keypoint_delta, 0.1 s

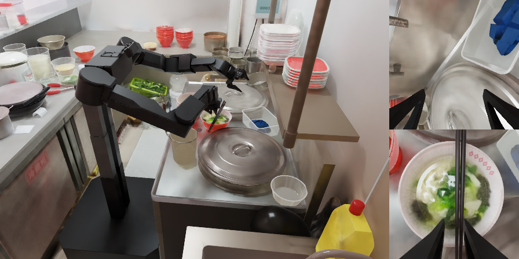R 103 762 1277, 21 93 31, 94 -10 -32, 25. L 284 679 1453, 77 64 2, -54 66 -52, 78. Camera 903, 0 56 83, 100 0 0

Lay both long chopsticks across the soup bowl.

R515468458500500505516497491 L500500500498503498502497502
